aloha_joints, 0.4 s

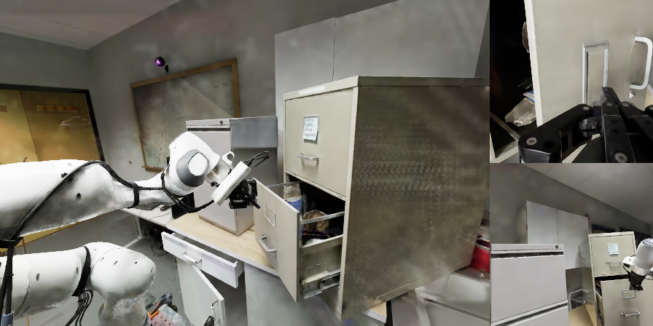R joints 10 -60 -32 -155 -59 130 -39, 375 -240 383, 52 -43 -73, -55 48 -68, 0. Camera -176 -565 690, 81 54 -23, 54 -84 -5
[0.167, -1.042, -0.559, -2.700, -1.035, 2.270, -0.683, 0.00]

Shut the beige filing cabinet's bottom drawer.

[0.204, -0.826, -0.679, -2.576, -1.206, 2.504, -0.612, 0.00]
